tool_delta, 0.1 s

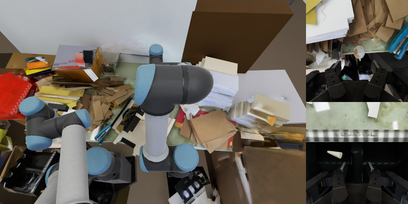R 22 910 653, 0 100 0, -96 0 29, 41. L -451 825 272, 0 100 0, 99 0 -12, 62. Camera 962, 1 88 47, 100 -1 0

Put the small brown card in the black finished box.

R500499501500500500502 L500500500
